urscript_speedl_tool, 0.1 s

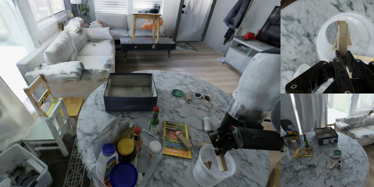R 297 429 250, 0 100 -8, -100 0 3, 14. Camera 586, 3 61 79, 100 -5 0

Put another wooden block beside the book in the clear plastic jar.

speedl(in_tool([-0.006, 0.000, 0.056, 0.00, 0.00, 0.00]), a=5)
rq_move(255)
